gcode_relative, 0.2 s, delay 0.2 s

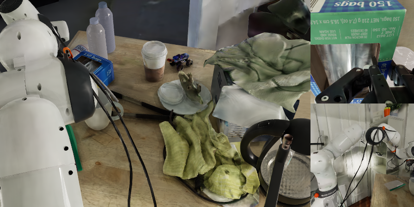R 767 -320 71, 15 -34 -93, 92 40 1, 19. Camera -208 -14 873, 59 -41 -70, -57 -82 0

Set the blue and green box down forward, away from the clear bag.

G91 G1 X0.2 Y0.0 Z0.5 A0.0 B0.0 C0.0 S38.4
